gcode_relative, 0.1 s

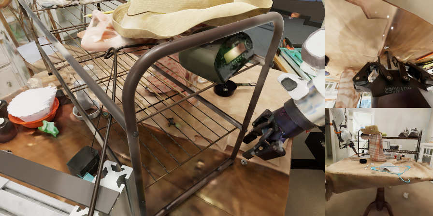R 457 526 62, 48 -9 -87, 19 98 1, 46. Camera 661 892 496, 4 -76 -64, -100 -6 0

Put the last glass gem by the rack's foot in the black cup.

G91 G1 X-0.4 Y0.1 Z0.2 A0.0 B0.0 C0.0 S46.5
